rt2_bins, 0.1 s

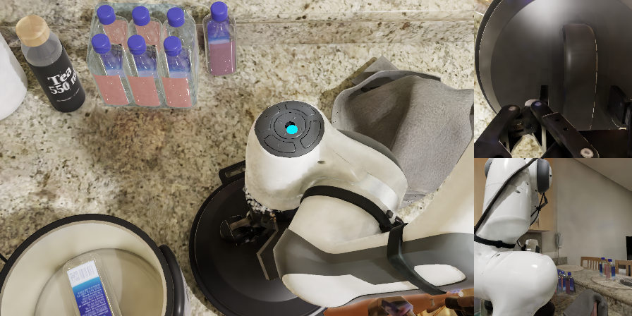R 380 -271 123, -1 1 -100, 95 32 0, 65. Camera 452 -14 967, -3 -42 -91, -100 7 0

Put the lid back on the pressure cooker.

0 128 128 128 128 128 128 185
